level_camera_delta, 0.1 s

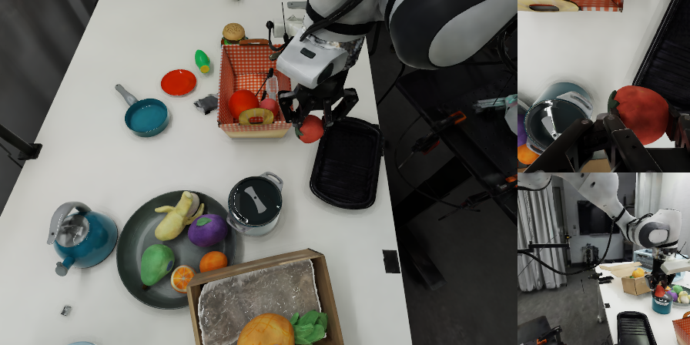R 100 491 344, -2 99 -11, 100 2 6, 42. Camera 677, 0 89 45, 100 0 0

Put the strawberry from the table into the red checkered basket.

R483499527497490498461
